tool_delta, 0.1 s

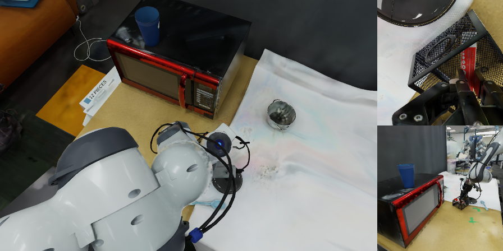R 79 919 370, -1 94 34, -100 0 -2, 16. Camera 966, 0 89 46, 100 0 0

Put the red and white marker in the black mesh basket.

R500500500500500500484
